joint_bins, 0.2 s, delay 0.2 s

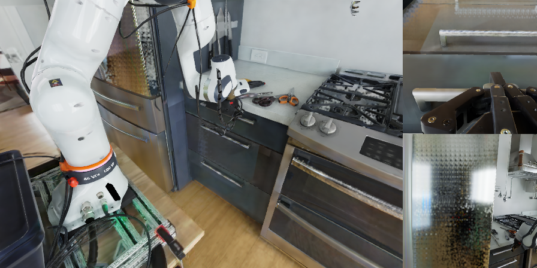R joints -10 34 6 -125 -18 182 6, 635 -11 -85, 37 2 -93, -9 100 -1, 0. Camera -57 -517 426, 55 60 -58, 73 -69 -2

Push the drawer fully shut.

128 128 128 128 128 128 128 1
